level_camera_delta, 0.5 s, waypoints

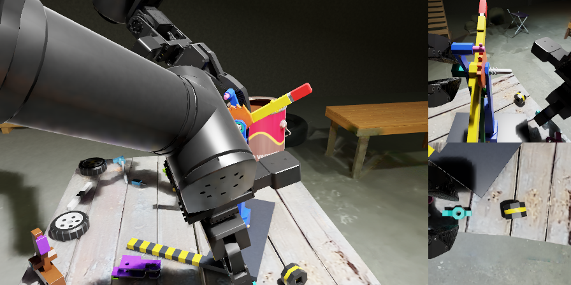R 45 433 375, 24 97 7, 30 -1 -95, 38. L 55 207 583, 70 64 -31, -61 77 20, 21. Camera 467, 0 41 91, 100 0 0

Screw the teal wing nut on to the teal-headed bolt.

R502507501500500500499 L500500500500500500479
